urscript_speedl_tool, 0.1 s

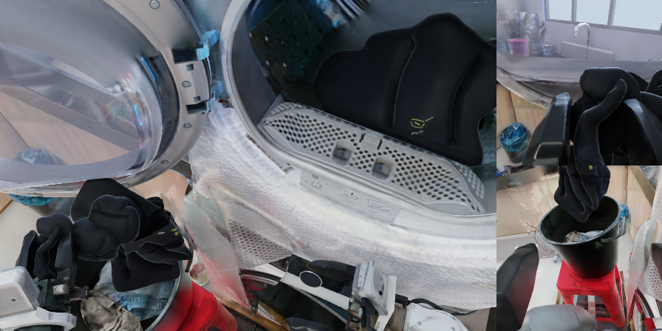R 78 539 134, -91 21 36, 40 22 89, 78. L -240 434 173, -16 1 99, 99 -1 16, 34. Camera 404, 0 84 54, 100 0 0

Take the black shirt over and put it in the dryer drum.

speedl(in_tool([0.139, -0.001, 0.028, -0.03, 0.45, -0.32]), a=5) # right
rq_move(0) # right
speedl(in_tool([0.069, 0.080, 0.011, -0.68, 0.13, -0.02]), a=5) # left
rq_move(255) # left
